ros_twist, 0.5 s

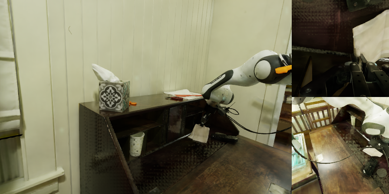R 655 -476 70, 30 0 -96, -12 99 -3, 9. Camera 204 600 467, 68 -71 -20, -71 -70 6

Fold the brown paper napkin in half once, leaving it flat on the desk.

twist: {linear: {x: -0.028, y: 0.117, z: 0.036}, angular: {x: -0.36, y: -0.11, z: 0.00}}
gripper: {position: 0.000}
